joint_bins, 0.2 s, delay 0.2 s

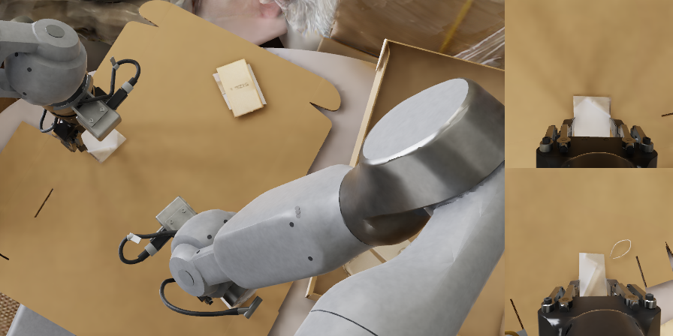R joints 18 74 -119 102 105 -23 28, 247 -104 19, 0 0 -100, 91 -42 0, 36. L joints 4 -53 73 -84 4 30 49, 391 169 18, 0 0 -100, -94 35 0, 50. Camera 147 -187 1118, 25 9 -96, 35 -94 0

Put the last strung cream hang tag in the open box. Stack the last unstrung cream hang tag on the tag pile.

132 127 129 133 129 127 128 86 126 131 128 122 128 130 130 127
